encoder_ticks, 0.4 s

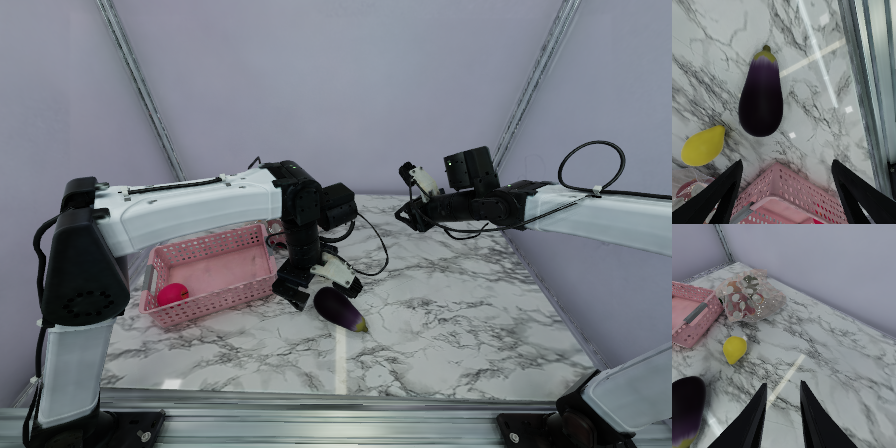R joints 28 89 65 -14 -9 -6, 391 -167 202, 63 50 -60, 62 -78 0, 30. L joints -56 122 114 -81 4 59, 222 46 132, -3 -6 -100, -90 44 0, 92. Camera -90 2 574, 76 -1 -65, 0 -100 2
2362,3057,2793,1889,1941,1975,30,1408,3435,3343,1131,2094,2725,92

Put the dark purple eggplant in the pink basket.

2362,3057,2793,1889,1941,1975,30,1377,3484,3425,1151,2065,2756,92
